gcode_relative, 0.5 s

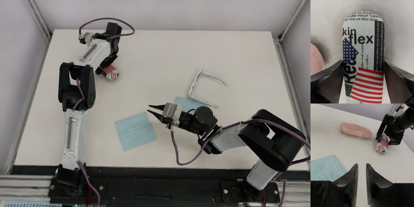R 245 49 153, 32 94 8, 85 -32 41, 12. L 524 283 32, 32 53 -79, 84 -54 -2, 61. Camera -176 17 938, 49 2 -87, 3 -100 -1

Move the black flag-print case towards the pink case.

T1 G91 G1 X0.0 Y0.0 Z0.0 A0.0 B0.0 C0.0 S12.0
T2 G91 G1 X0.5 Y0.1 Z-0.1 A-0.1 B-0.2 C0.0 S50.6
